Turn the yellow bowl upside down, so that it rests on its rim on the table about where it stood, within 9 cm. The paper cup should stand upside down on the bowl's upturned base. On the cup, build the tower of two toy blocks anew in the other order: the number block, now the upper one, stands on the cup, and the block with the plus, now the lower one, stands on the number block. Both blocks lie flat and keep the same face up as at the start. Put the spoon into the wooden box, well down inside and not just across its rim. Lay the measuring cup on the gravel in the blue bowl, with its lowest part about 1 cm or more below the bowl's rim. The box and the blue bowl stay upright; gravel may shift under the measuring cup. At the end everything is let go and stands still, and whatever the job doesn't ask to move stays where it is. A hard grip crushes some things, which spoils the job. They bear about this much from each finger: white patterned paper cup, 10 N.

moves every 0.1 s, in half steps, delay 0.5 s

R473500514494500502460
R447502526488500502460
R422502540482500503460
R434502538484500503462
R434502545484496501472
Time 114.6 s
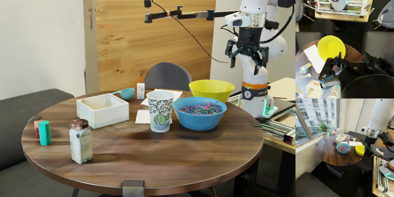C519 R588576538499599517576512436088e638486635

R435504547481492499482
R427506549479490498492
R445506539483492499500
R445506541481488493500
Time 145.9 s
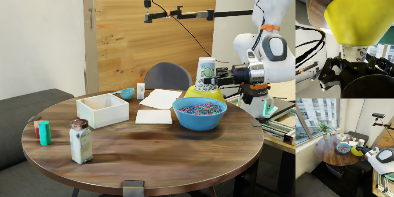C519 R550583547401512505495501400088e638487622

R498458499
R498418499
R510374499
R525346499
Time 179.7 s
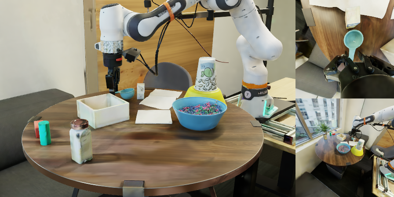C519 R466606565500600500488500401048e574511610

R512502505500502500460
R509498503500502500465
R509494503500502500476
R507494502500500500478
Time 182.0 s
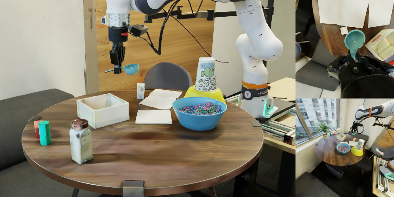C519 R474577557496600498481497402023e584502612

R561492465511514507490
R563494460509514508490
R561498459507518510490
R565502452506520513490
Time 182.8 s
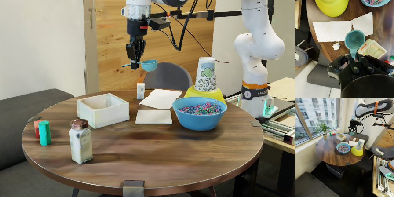C519 R492572542493600502465499406023e595497610

R551506460505518511490
R554508457505518509490
R553510455503520510490
R558512449503522510490
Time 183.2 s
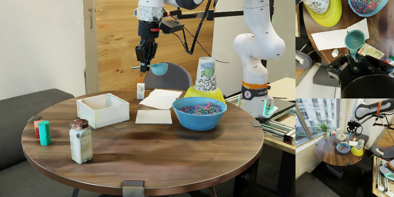C519 R501573534490599504456499410023e600495609

R546508459503516510490
R550510456502516508490
R551510454500518506490
R558514449499520504490
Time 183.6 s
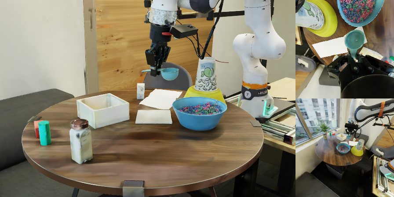C519 R511575527488599505447498415023e603494608

R546510457499516504490
R549514454499514502490
R552516449498514499490
R554520444496514495490
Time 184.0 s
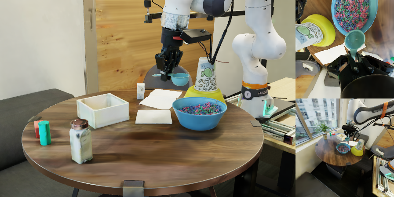C519 R520577519487599506439497421023e605494607

R547518448496512495490
R542524450495508491490
R535526456495506489490
R529526458495506489490
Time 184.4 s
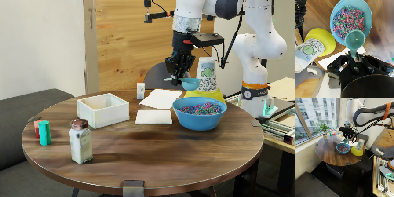C519 R528579513488599506432496427023e606494606

R522524462495504489490
R519522465495504491490
R516518468496502493490
R514514469498502494490
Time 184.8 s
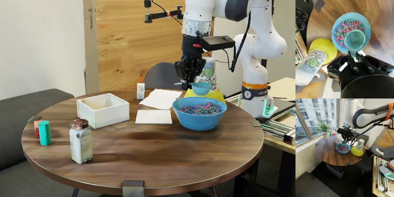C519 R536582507492600504429497430023e607494604

R514512471498502494490
R514512471498502494490
R512512469496502495490
R507510473
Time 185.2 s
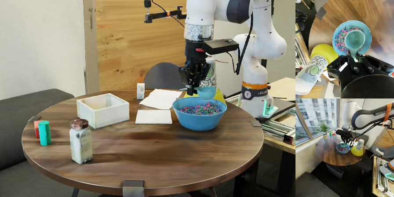C519 R540585504496600502427499432023e606495603

R503506476
R501504481
R501504481
R501502481
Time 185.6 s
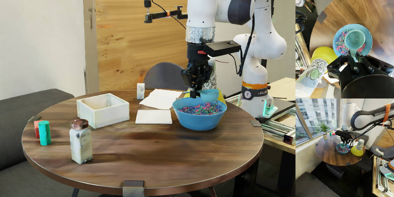C519 R542586503499600501426500432023e606495602

R501502481
R499502484
R498502486
R495500491
R496500495
hold
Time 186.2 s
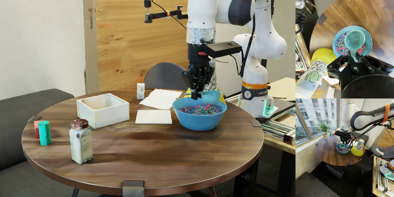C519 R543587502499600500426500433023e605496602

hold
R501498504
R502498506
R502498506
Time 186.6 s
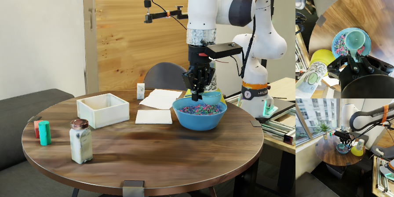C519 R543587500500600500426500433023e605496601

R502498506
R502498506
R502498506
R502498506
R502498506
R501498504
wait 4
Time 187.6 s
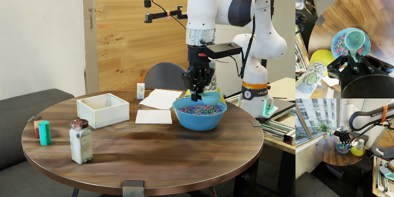C519 R542587500500600500426500433023e604497600

R496522507
R493548512501500504490
R493560512
R492566507
R490556501
R489544497
R488530495500500506490
R488520495498500507490
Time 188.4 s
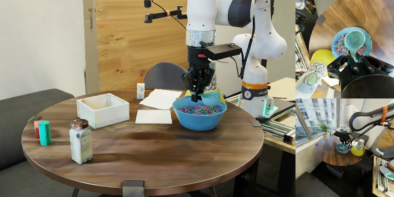C519 R543590501500600501426501433023e604497600

R488516495498500507522
R488514495498500507522
R489514497498500507522
R489514497498498507514
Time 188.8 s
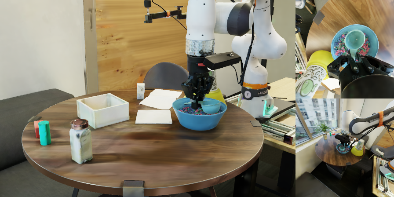C519 R543596502501600502426502433023e604497600

R491514498
R494510500
R496506499
hold
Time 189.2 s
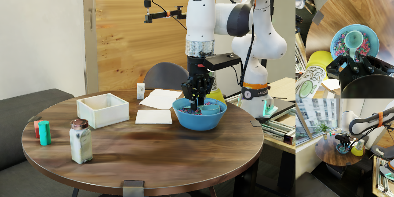C519 R543596502501600501425501433040e603497599

hold
hold
hold
hold
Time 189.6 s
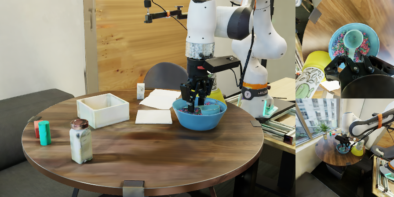C519 R542598502498600501426499433045e603497599

R499464498
R499430498
R478400525499490498513
R462382553501480496513
R448400578500472494511
R443428588500470492500
R447456589499468490500
R470476567499474490500
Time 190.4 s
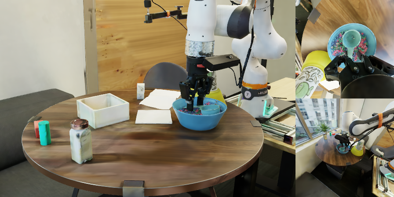C519 R540593501497600500426497433047e604496601

R476488566498474488500
R479490569497472490500
R471490579497468490500
R479488571497474490500
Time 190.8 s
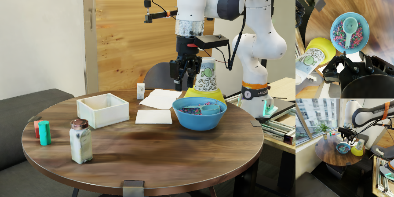C519 R529580511496600499434497425058e605494605

R477490571497472490500
R478492573497470490500
R473496579497466490500
R482496566496472493500
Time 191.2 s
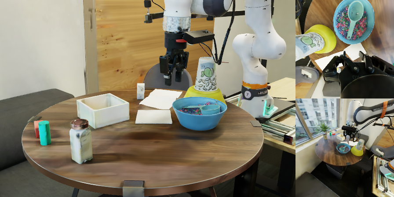C519 R522580520497600500443498418058e604493608

R479496569496470493500
R477498569496468493500
R470498576496464493500
R479498563496470493500
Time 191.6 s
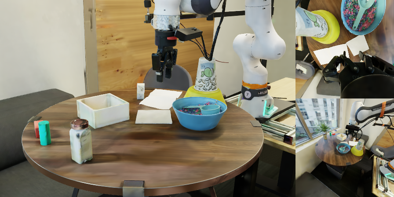C519 R514579530498600500453499412058e603493611

R475502564496470495500
R475504564496466495500
R470506567496464495500
R473506558495468497500
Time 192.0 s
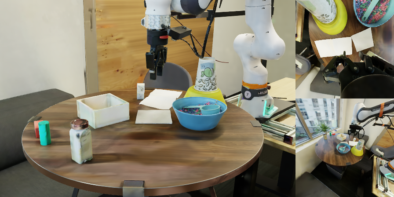C519 R508580541499600500464500407058e603493613

R476508551495470497500
R481512541495472497500
R487512533497474497500
R487512527497478497500
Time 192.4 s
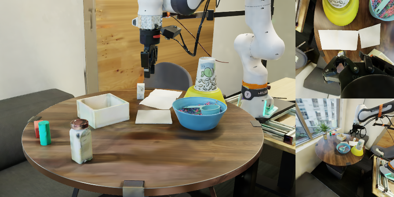C519 R502581551499600501477501403058e601493615

R487512520495480497500
R488510516495482497500
R490510515495484497500
R491508513495486497500
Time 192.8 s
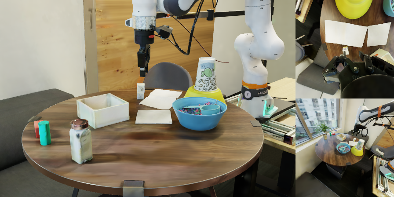C519 R497582559499600502488502401058e600493616

R493508512495486497500
R493506512496486499500
R496506507496488499500
R499504504495490497500
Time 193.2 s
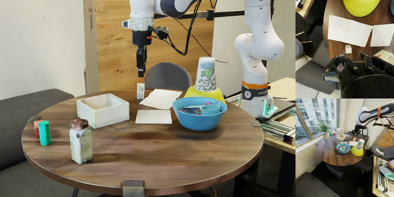C519 R495584562499600502494502400058e599493617

R501502502497492497500
R502500499497492497500
R502500499497494497500
R502500499495494497500
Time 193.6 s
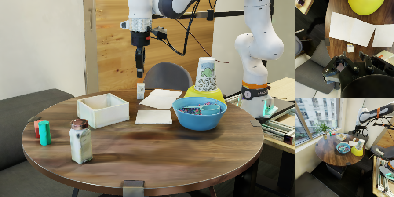C519 R493585564499600502498502400058e599493617

R502500499495494497500
hold
hold
R503500495
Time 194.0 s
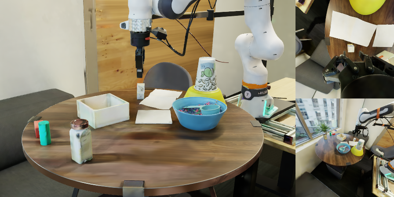C519 R493585565499600502499502400058e599493617

R503500495
R503500497
hold
hold
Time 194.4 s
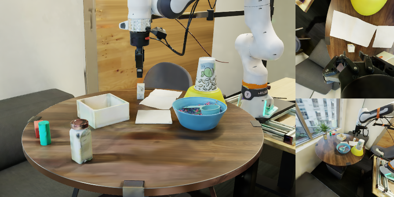C519 R493585565500600500501500400058e599493617

hold
hold
hold
hold
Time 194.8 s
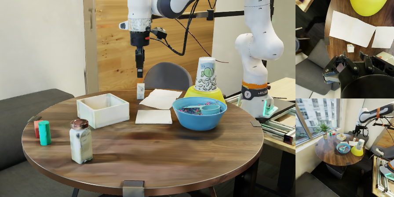C519 R493585564500600500502500400058e599493617

hold
R500528500
R500558500
R498574499
R498578499
R495562497
R495542497
R495522497
R495510497
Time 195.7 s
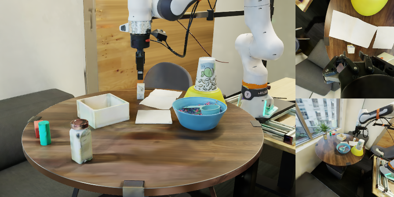C519 R494590565501600500502500400058e598493617

R495502497
R495500497
R496500499
R496500499
